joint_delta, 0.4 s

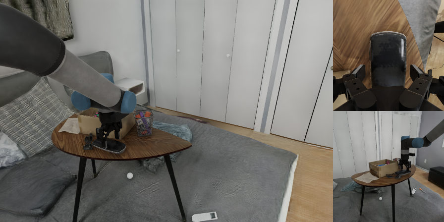R joints -194 -57 95 -128 -90 95, 655 -23 42, 0 0 -100, -95 32 0, 77. Camera -159 -383 566, 91 12 -40, 13 -99 -1

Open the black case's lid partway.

R498502504496500499500
